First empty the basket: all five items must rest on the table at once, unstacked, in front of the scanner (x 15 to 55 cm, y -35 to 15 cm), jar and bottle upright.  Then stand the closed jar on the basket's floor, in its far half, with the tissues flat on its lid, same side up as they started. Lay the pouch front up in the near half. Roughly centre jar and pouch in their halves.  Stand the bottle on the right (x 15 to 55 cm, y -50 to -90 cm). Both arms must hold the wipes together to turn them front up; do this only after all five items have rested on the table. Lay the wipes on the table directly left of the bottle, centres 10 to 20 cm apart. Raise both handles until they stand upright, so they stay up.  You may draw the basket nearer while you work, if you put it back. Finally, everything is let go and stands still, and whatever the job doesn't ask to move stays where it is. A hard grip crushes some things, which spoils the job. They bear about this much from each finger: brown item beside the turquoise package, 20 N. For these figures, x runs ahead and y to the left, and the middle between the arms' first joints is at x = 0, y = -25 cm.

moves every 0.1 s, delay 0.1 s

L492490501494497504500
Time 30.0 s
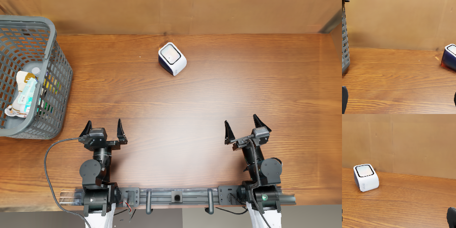C571 R558675309479500598598500521098 L442678308495507600600498505098

L483480503488495507500
L476462506485494511500
L474447508488495512500
L474445513487498513500
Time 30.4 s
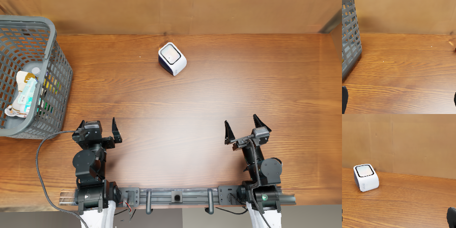C571 R558675309479500598598500521098 L435676309486526596599505513098

L472445516486500513500
L469442520486502512500
L467440523486504512500
L464441526487506510500
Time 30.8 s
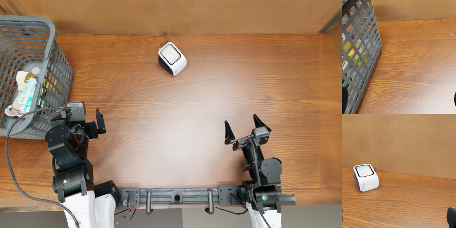C571 R558675309479500598598500521098 L422662314478549584597518515098

L462442528489508509500
L463453526491509505500
L465463524493509501500
L469470521494509499500
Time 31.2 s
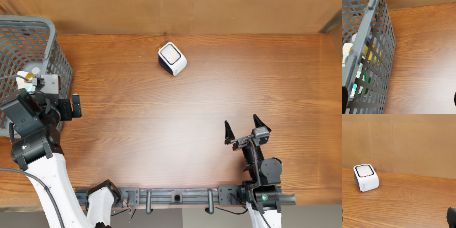C571 R558675309479500598598500521098 L408653322480565573598521508098

L472475520497509497500
L475481519499508495500
L479486516499507494500
L484487514500507495500
